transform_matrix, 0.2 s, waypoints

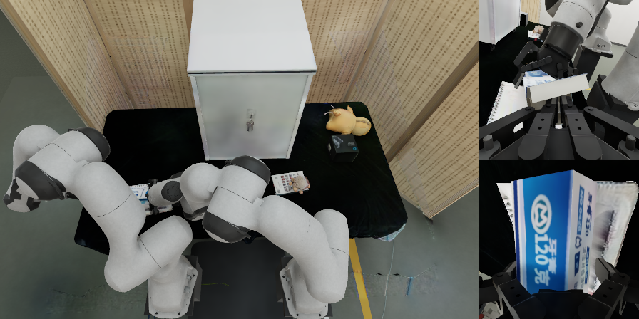R 296 381 50, 28 49 -82, -92 -9 -37, 85. L 261 497 139, -7 -94 -33, -97 0 23, 4. Camera -194 2 1182, 52 0 -86, 1 -100 1
right matrix: 0.256 -0.925 0.283 0.296 -0.865 -0.088 0.494 0.381 -0.432 -0.371 -0.822 0.050; gripper: 0.085
left matrix: 0.216 -0.974 -0.074 0.261 -0.337 -0.003 -0.942 0.497 0.917 0.228 -0.329 0.139; gripper: 0.004

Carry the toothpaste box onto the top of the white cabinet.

right matrix: 0.256 -0.923 0.289 0.299 -0.861 -0.082 0.502 0.383 -0.440 -0.377 -0.815 0.054
